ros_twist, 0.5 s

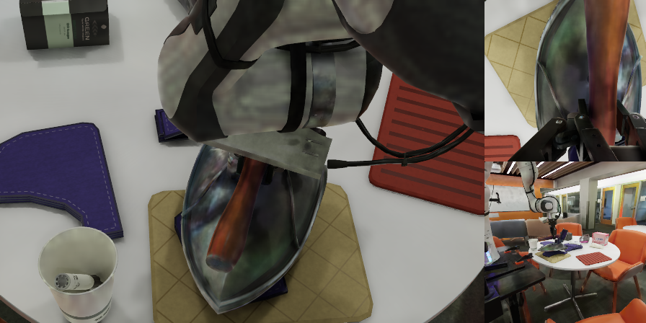R 525 92 153, 3 1 -100, 34 94 3, 31. Camera -14 191 871, 60 -9 -79, -5 -100 8

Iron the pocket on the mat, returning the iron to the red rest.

twist: {linear: {x: 0.078, y: -0.117, z: 0.004}, angular: {x: -0.01, y: 0.00, z: 0.00}}
gripper: {position: 0.000}
